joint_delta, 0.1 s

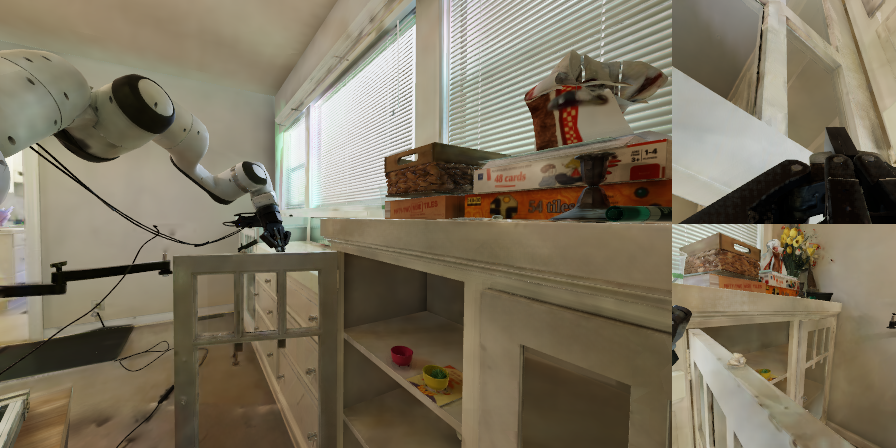R joints 53 52 -28 -63 -5 101 111, 637 351 264, 10 -44 -89, 97 26 -2, 0. Camera 192 -462 394, 64 77 -3, 77 -64 0

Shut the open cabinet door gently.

R506493502471508531520500
